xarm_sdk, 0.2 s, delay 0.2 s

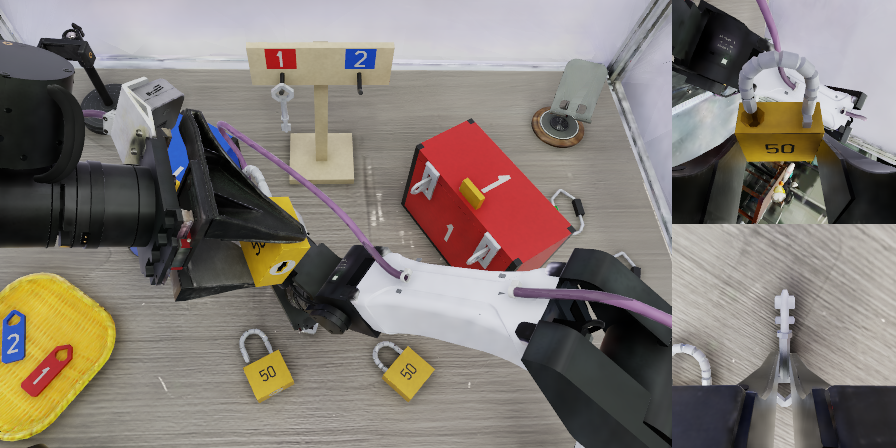R 253 39 23, 41 32 -86, 55 -84 -5, 7. L 177 42 369, 24 -84 -49, 18 -45 87, 54. Camera 5 0 720, 48 -2 -88, -1 -100 2
right.set_servo_cartesian([253.5, 38.8, 23.2, -176.7, -31.1, 31.5])
right.set_gripper_position(71)
left.set_servo_cartesian([176.8, 42.3, 369.1, 119.2, 2.4, 17.6])
left.set_gripper_position(527)

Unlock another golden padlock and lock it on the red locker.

right.set_servo_cartesian([254.9, 37.7, 22.7, -178.9, -31.8, 32.7])
right.set_gripper_position(0)
left.set_servo_cartesian([176.8, 42.3, 369.2, 119.2, 2.4, 17.6])
left.set_gripper_position(125)
